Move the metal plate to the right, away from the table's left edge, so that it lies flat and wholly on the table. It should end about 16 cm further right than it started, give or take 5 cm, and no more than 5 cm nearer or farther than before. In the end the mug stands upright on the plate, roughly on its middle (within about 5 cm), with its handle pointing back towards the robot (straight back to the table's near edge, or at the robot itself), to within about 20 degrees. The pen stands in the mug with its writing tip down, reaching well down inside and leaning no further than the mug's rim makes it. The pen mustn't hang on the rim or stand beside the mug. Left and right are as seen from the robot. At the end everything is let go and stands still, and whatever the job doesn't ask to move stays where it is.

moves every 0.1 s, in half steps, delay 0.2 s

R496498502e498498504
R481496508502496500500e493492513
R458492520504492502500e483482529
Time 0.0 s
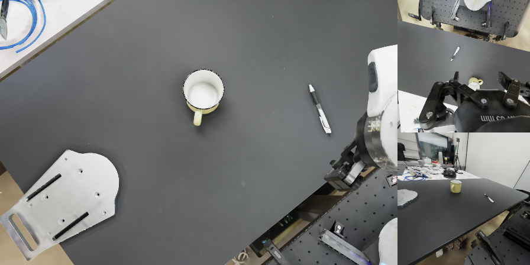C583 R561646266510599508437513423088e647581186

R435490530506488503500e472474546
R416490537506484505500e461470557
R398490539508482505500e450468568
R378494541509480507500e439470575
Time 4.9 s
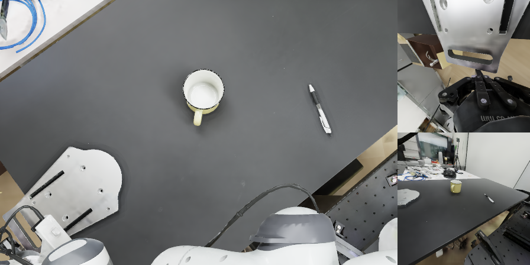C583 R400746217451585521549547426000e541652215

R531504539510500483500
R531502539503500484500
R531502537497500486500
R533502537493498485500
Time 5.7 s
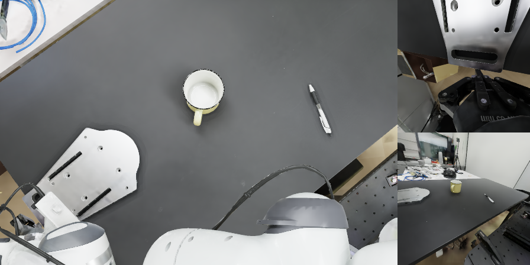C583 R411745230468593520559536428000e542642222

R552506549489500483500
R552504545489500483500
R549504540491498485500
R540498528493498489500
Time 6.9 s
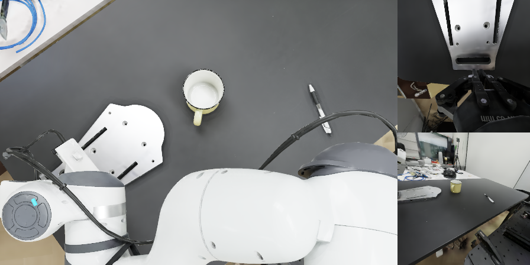C583 R433730249486599508559515421008e552619236

R549464538494512497505
R536480529496508498500
R535482531496508498500
R539484534496510498500
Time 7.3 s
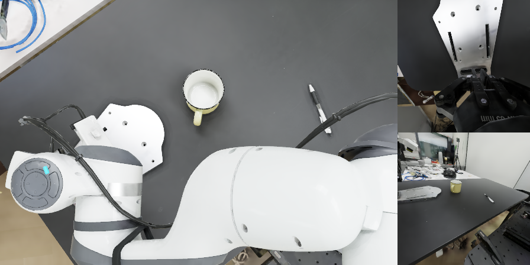C583 R443721258489599507552512415017e558609239

R533486531496508498500
R535488535496508498506
R537494535496510498506
R531494531498506498505
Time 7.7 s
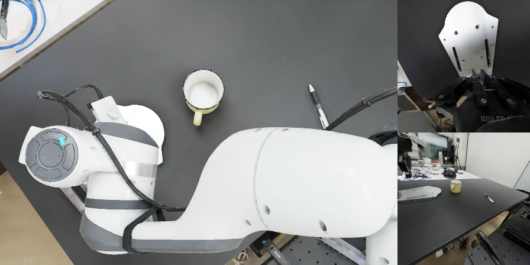C583 R449718265491599505546509412018e563604242

R529494531496506500500
R533498531494510499500
R548498552496512498500
R547494556496510498500
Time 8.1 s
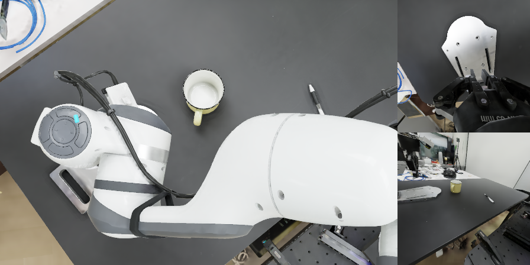C583 R456717272493600504540506409023e566601244

R542496544496510498506
R542496546496510498506
R546494550496510498508
R544496548494510497500
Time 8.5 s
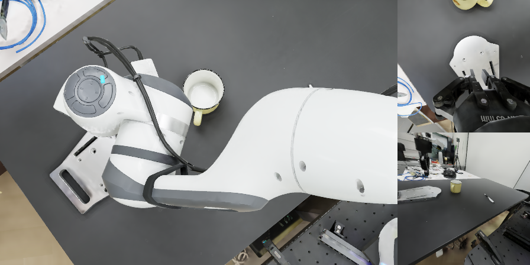C583 R466716284495600503533504406030e571598247

R544496546494512497500
R544496548496512498500
R544494548496510496500
R544494548496510498500
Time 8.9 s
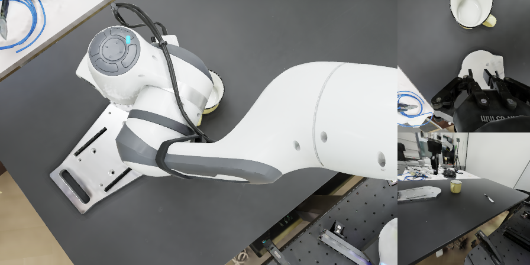C583 R474716294496600500525501403032e574597250

R542496548494510497506
R542496548496510498507
R524498526496506498505
R518496520498504500500
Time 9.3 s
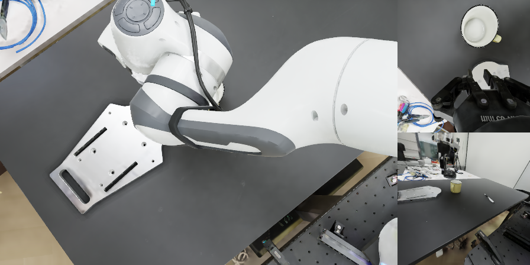C583 R485715306499600498516498401039e578596253

R520498520496506500500
R525498530498508498500
R518498522
R509498511498502500500
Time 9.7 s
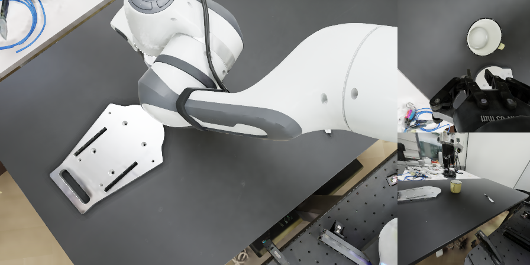C583 R490714312500600497512497401038e579596254

R509500511
R513498513498504500500
R509498509
R507498507
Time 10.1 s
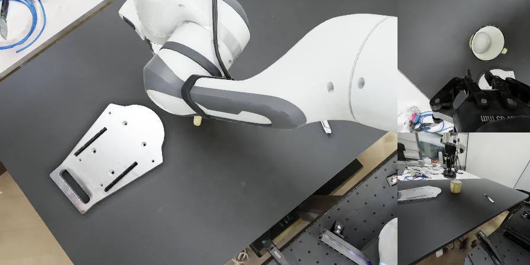C583 R492714315500600496510496401038e580596255

R507498509498502500500
R509498511
R504498504
R500500500
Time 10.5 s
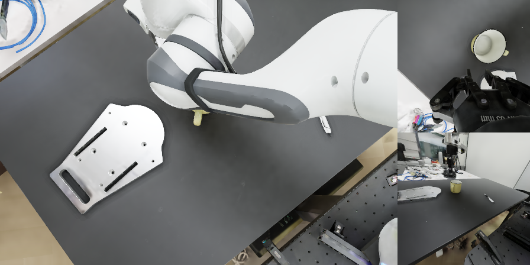C583 R494714317500600496509496400038e581596256

hold
hold
hold
hold
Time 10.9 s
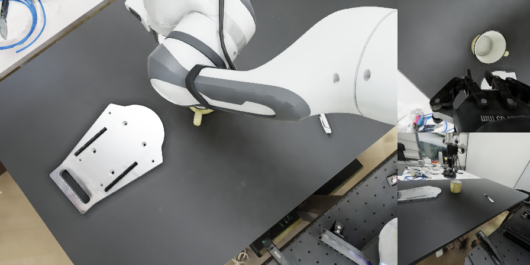C583 R494714317500600495509495400038e581595256

R518514502
R536524503
R550534504
R550530502
R540536500
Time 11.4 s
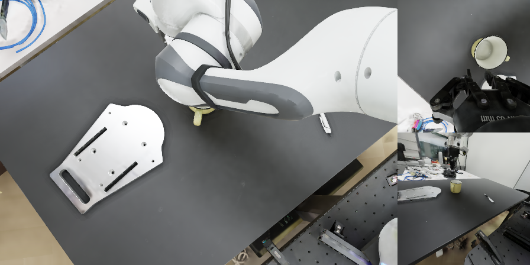C583 R500718318501600495509495401038e582595257

R532544501
R516550501
R506552501
R498542500
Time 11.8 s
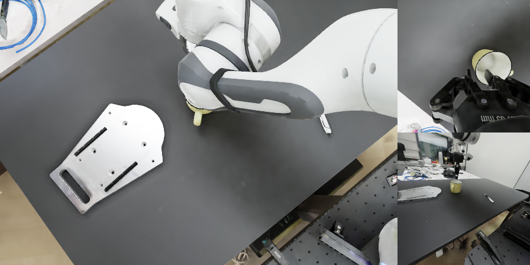C583 R507727318501600495509495401038e583595258

R500532502
R500514504500502498462
R500504504500502498462
R498498502500500500465
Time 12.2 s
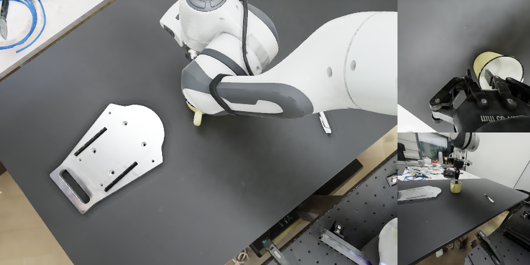C583 R507734318500600494508494400036e581598260

R500500500502500500475
R502500500502500500486
hold
hold
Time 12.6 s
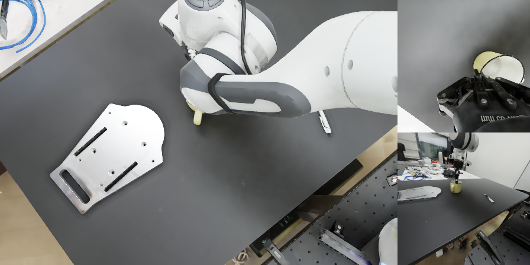C583 R507734318501600495508495400004e581599260

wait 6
R496472498
R494444495
R491430491
R487440487
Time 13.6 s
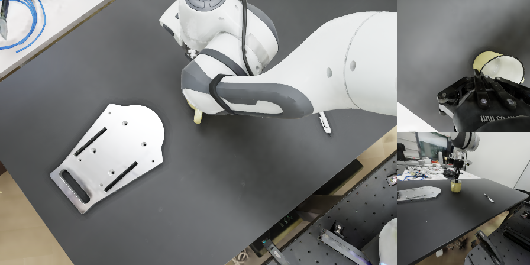C583 R506729318500600496508496400004e582597259

R489476491
R494496495
hold
hold
